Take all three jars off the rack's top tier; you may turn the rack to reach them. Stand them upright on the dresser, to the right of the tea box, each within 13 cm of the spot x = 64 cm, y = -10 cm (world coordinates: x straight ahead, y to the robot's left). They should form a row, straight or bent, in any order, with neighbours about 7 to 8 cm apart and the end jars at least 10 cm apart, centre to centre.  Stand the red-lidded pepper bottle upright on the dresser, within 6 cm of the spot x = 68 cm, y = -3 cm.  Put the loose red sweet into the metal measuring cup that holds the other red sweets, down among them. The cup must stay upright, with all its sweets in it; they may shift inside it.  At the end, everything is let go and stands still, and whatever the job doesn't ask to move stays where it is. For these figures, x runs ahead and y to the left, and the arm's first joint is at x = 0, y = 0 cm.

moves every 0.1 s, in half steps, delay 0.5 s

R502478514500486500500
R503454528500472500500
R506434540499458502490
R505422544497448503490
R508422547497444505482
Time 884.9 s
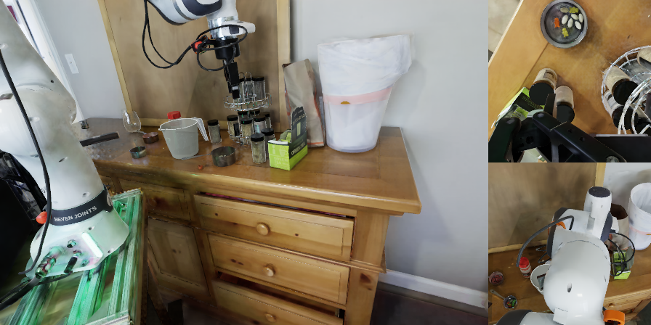C526 R483546458503600502482499598087e395444383

R513426550495442505490
R516432554495442505482
R519438557493442506490
R525446564493442504486
R530454569493442504494
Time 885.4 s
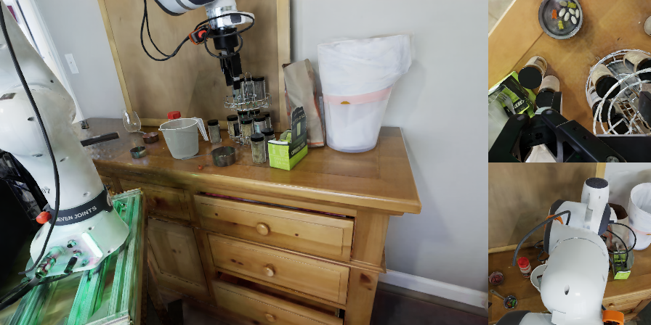C526 R483537464504600503461499592075e396444383

R535470569493442504495
R538482567493448504500
R535490555495456503500
R533498545494464502500
R528500536494472502500
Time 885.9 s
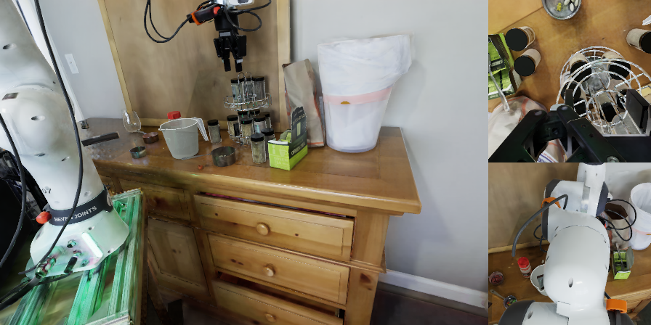C526 R484526475502600503431499573050e401445387

R524500529494476502500
R521498524494480502500
R518498520494482502500
R517496518496482501500
R517496516496484501500
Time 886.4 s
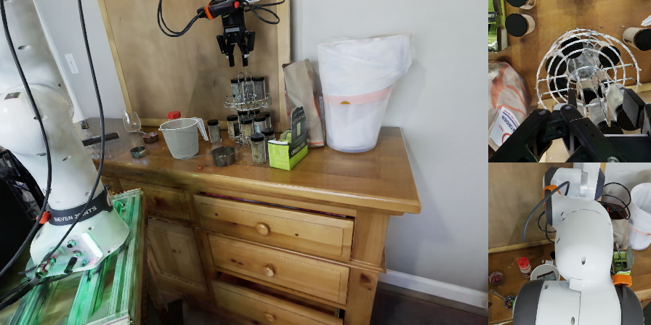C526 R489525485501600502415499553050e410448393

R517498516496484499500
R513496511496488499500
R510494508496490499500
R509492504496492499500
R508490500496494499500
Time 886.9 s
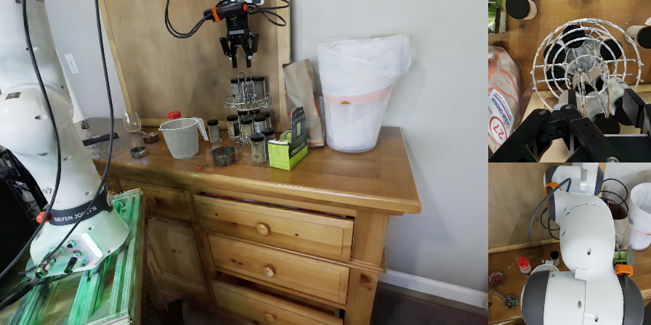C526 R491527489500600502411499545050e415449396

R508490500496494501500
R506490498496496501500
R506492500
R504496501
hold
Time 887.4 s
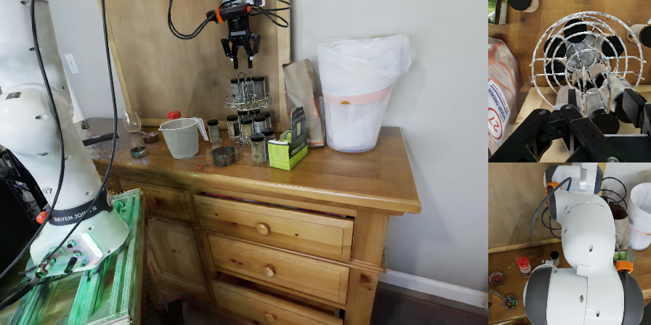C526 R492528490500600502409499542050e417450397

hold
hold
hold
hold
hold
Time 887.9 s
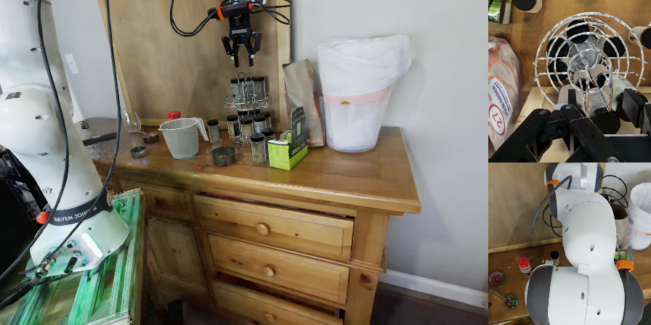C526 R493526490500600500409500541050e418451398

R498514501
R496532501
R496542501
R498550501
R501544502
R502534501
R502522501503500495460
R502512501503500495460
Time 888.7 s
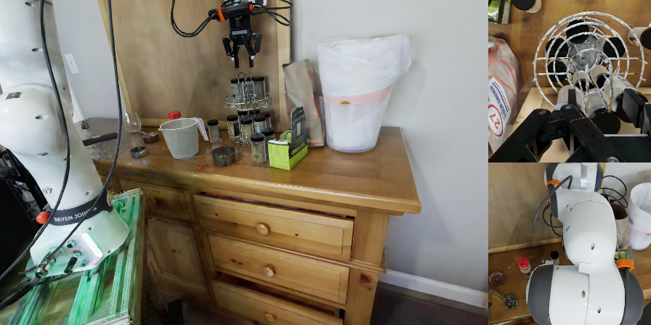C526 R492529490498600499408499540050e418451398

R501508502503500495460
R501508502503502495463
R502508499503502495470
R504508499503502497470
R503508497503502497470
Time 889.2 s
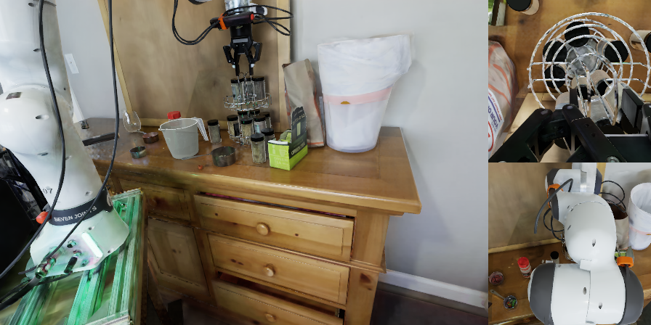C526 R492534490498600498408499540037e419452399

R503508497
R501508496
R501508496
R501508496
R501508496501514502490
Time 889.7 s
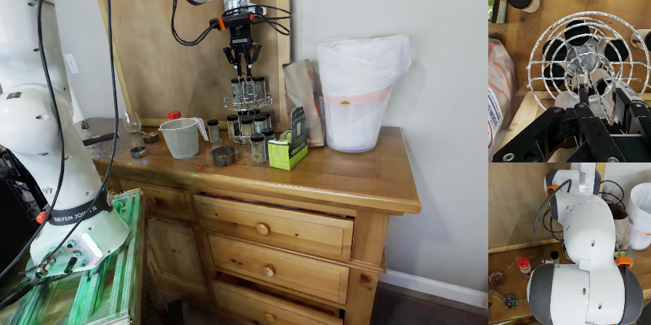C526 R492534491500600499408500539030e419452398

R501508498501524502490
R501508498501552502490
R501508496501574502490
R501508496501598502490
R499508496499616504490
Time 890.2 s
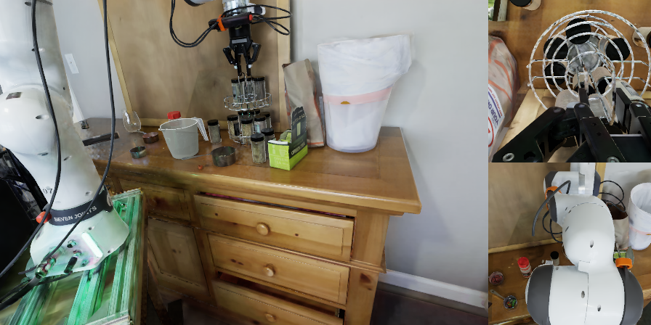C526 R492534491501600500408501540030e418451398

R498508494499630504490
R498508494500638506490
R498508494500640506490
R497508495500638506490
R497508495500626506490
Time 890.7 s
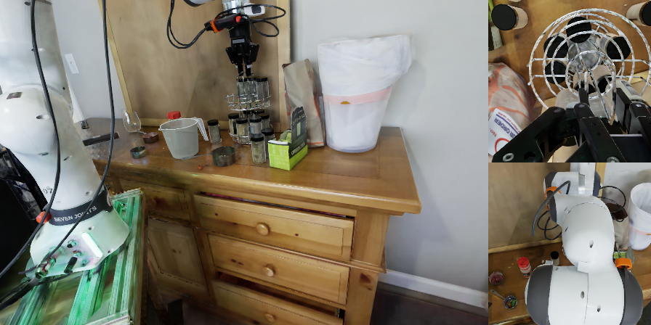C526 R493534491502600501436501577030e418451398

R493508496500614506490
R491508496500588508490
R489508497500566508490
R489508497500542508490
R489508497500524508490
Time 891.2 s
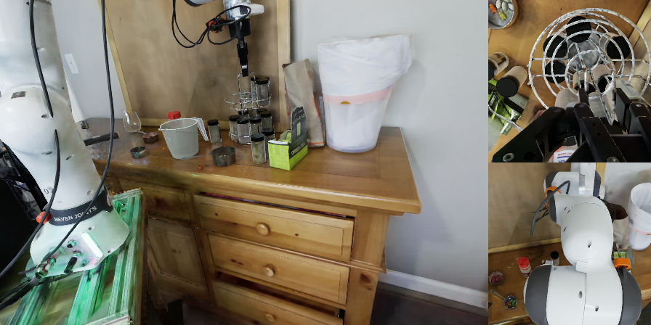C526 R494534491503600500524499597030e417451398

R487508497500512508520
R487508497500508508520
R487508497500506508520
R487504499500504508513
R489496505500502506500
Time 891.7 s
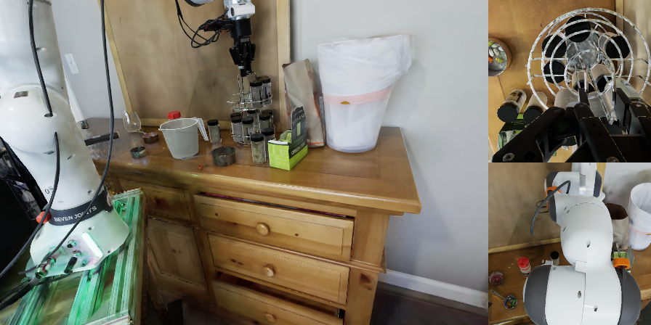C526 R494533491503600500554498584030e417451398

R490492509
R492490508
R495490505
R501492502
R504494499
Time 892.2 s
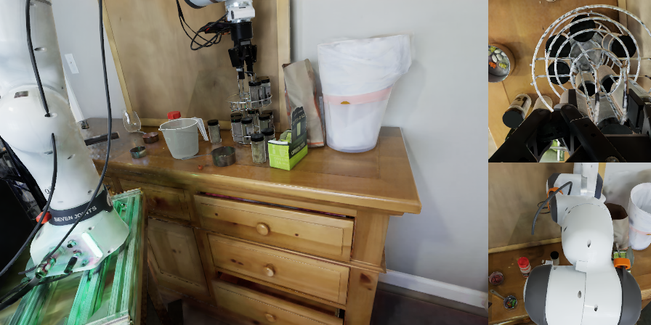C526 R493536490501600500557499582050e417451398

R504498501
hold
R502474501
R501446502
R501448502
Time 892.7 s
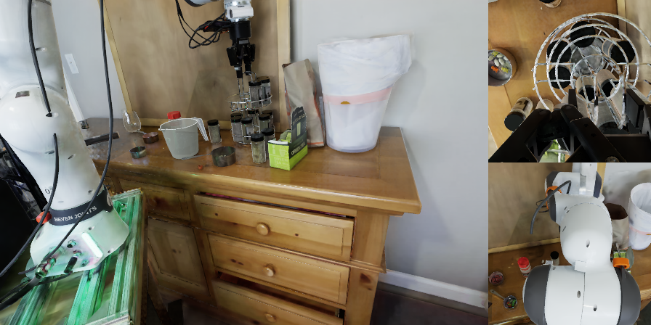C526 R492534490500600500557500582050e417451399

R501462502
R498482499
R495496497
R495500497
R495500497
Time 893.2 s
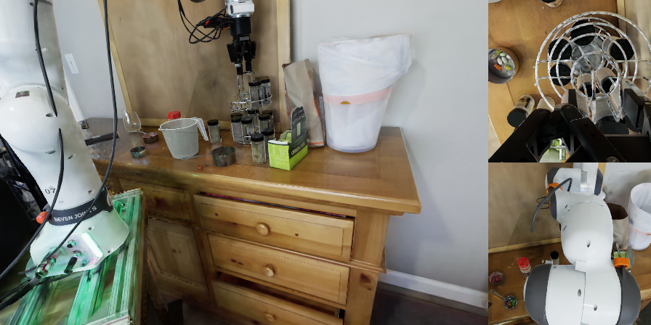C526 R493530491499600499557501582050e417451399

R497500497
R497500497
R497500497
R497500497
R497500497
R497500497
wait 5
R506484498501486498500
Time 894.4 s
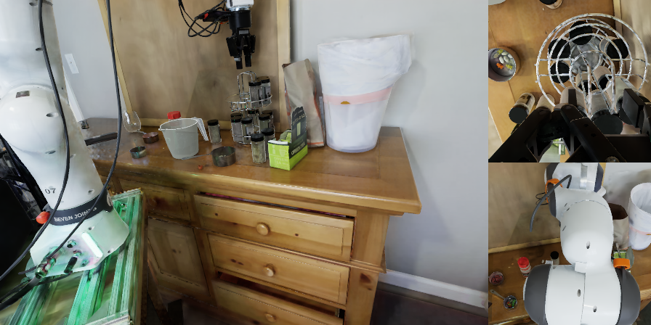C526 R492527491500600499557501582050e417451399

R508468498501472496500
R509462496499460496500
R510460491498452494500
R513464488497450495500
R517468485494448493500
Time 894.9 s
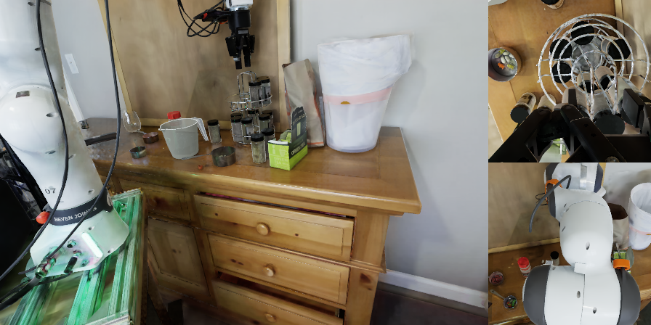C526 R492527490500600499555501583050e416451398

R520472480494448493505
R521476478494446491505
R524480473494446491506
R523484471496446491500
R524492467496448491500
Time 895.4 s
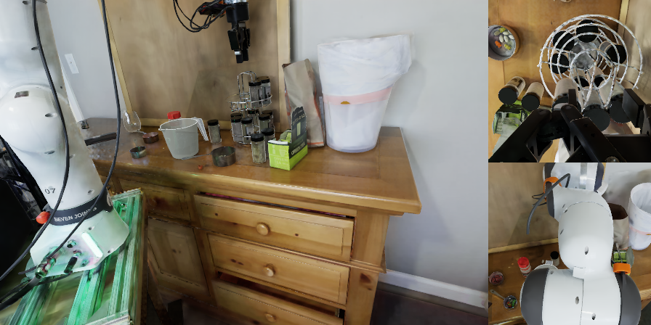C526 R492521489502600501530498595050e415450397

R524498467495448489500
R523504469497448488500
R524508473499446488500
R523514475499446488506
R523518475501446487506
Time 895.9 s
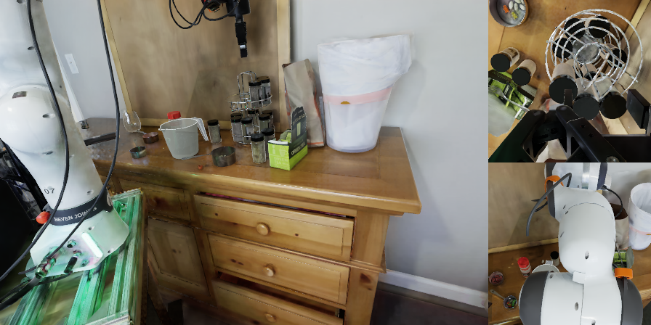C526 R495518485504600502493498600057e413448394

R519520478501446489507
R518522481504446491500
R515524486504448491500
R512524489504448493500
R510524491506448492500
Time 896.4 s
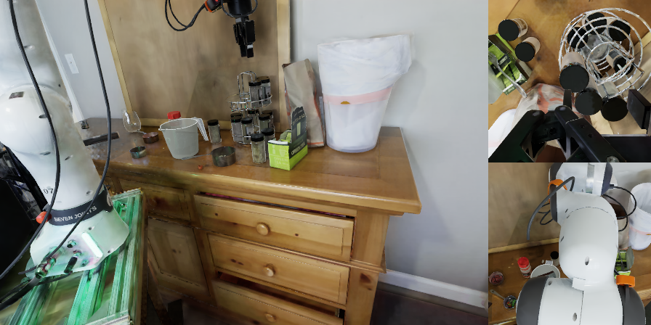C526 R497519481507600504463499593063e410447392

R511524493506448492500
R511526495506448492500
R511526495507448494500
R510518497505462495500
R510516499505472495500
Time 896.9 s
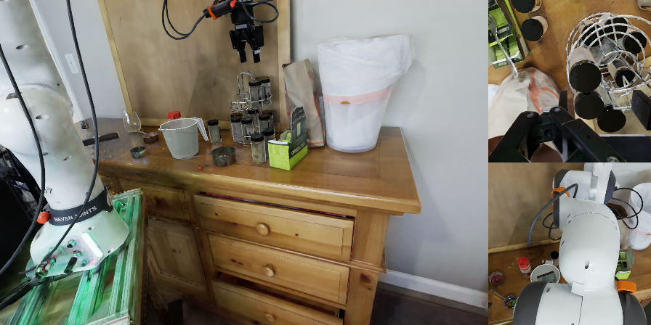C526 R499524478508599508434500575066e408446390

R511512501505478495500
R511514501505480495500
R510514499505482495500
R510516499505482497500
R511514501503482497500
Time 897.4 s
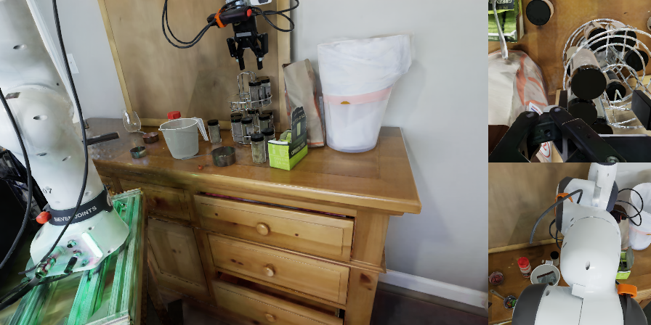C526 R499529477507599513415499552066e407446389

R513508501503488497500
R513502503503492495500
R514500505503496495500
R512498505
R512498505
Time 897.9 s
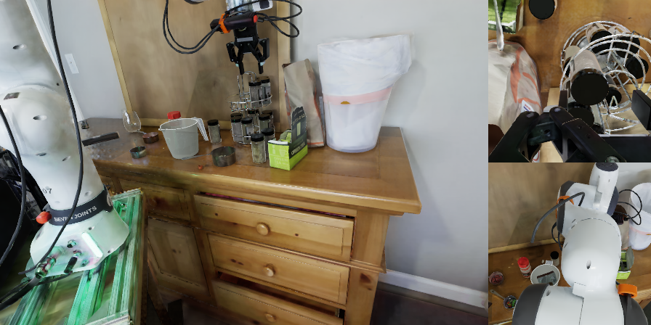C526 R499533477506599514409499542066e407446388

R512498505
R509498504
R506500500
R504500501
hold
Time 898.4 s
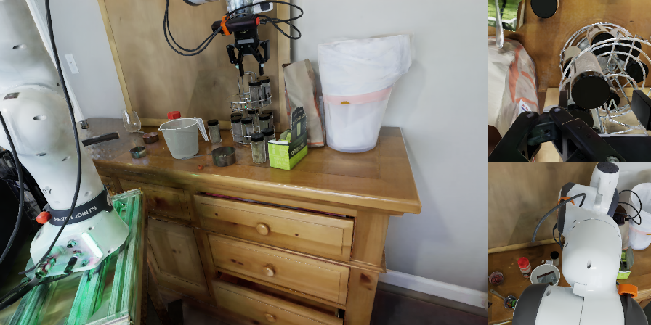C526 R499533477506599515409500541066e407446388

hold
hold
R502522501500508500500
R504544501501516502500
R502564501501516502500
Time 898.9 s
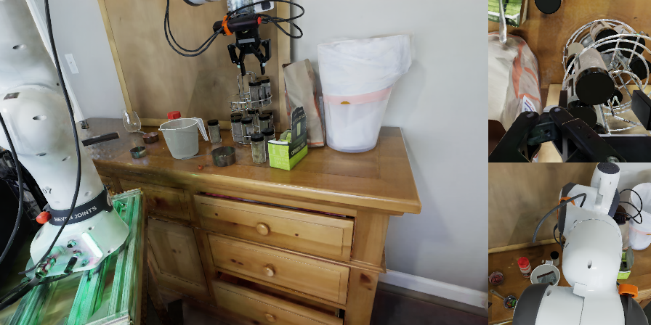C526 R500533477507598516408500540066e408446388

R502578501499512502500
R501558504498510501500
R501534504498508501500
R503508503498506501500
R503494503498506499500
R503492503499506498460
R503492503499506498460
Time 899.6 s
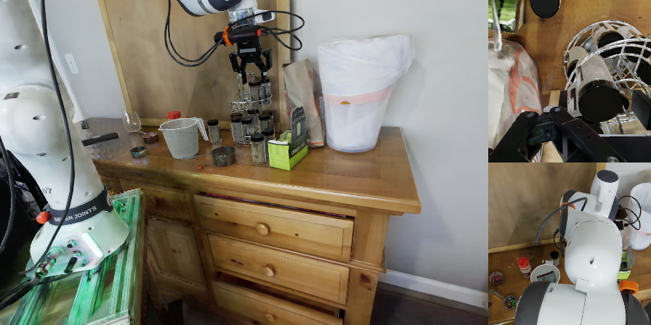C526 R500543477507598516410499544066e409446389

R503492503498506499460
R501492502498506499460
R501492502498506499460
R502494501498504499460
R502494499498502499460
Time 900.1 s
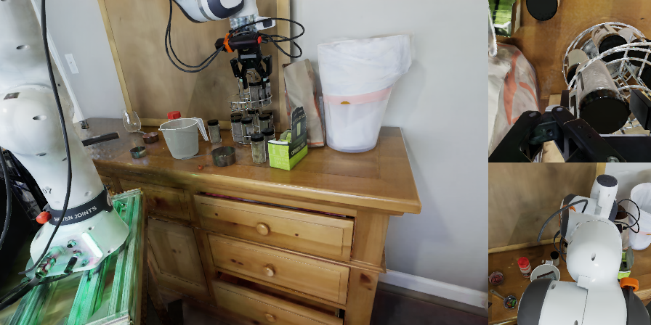C526 R501544477507598516410499544052e410447390

R502494499
R502496499
hold
hold
R498472499
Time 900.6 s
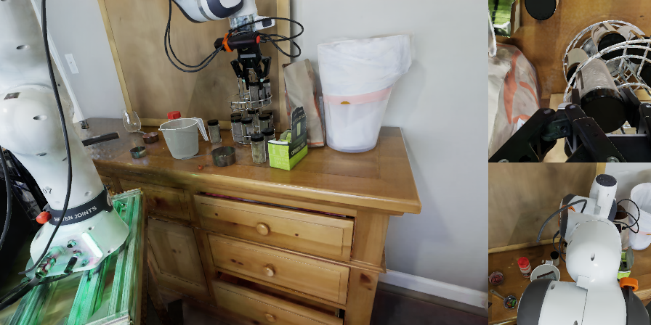C526 R501544477508598516411500546044e410447390

R498444499
R501410487
R506388474
R513406447
R519430429
